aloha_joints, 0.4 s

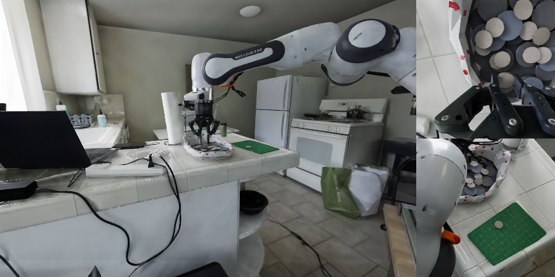R joints -5 45 29 -63 -21 103 -124, 734 159 67, 0 0 -100, -59 -81 0, 29. Camera 230 694 237, 65 -73 -21, -75 -67 -2
[-0.089, 0.786, 0.500, -1.101, -0.359, 1.802, -2.157, 0.33]

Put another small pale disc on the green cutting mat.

[-0.225, 0.688, 0.506, -1.252, -0.330, 1.861, -2.215, 0.21]
